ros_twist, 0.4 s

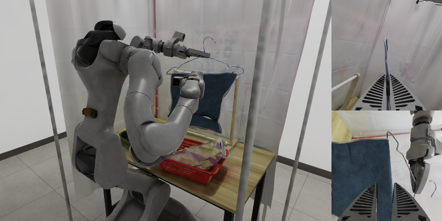R 406 -153 482, 87 48 -10, 11 1 99, 42. L 505 -149 587, 31 -94 -14, -87 -34 37, 5. Camera -587 -772 734, 72 60 -34, 64 -77 0

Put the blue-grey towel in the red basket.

right_twist: {linear: {x: 0.017, y: -0.022, z: 0.025}, angular: {x: -0.07, y: -0.09, z: -0.02}}
right_gripper: {position: 0.042}
left_twist: {linear: {x: 0.002, y: 0.000, z: 0.000}, angular: {x: 0.00, y: 0.00, z: 0.00}}
left_gripper: {position: 0.000}
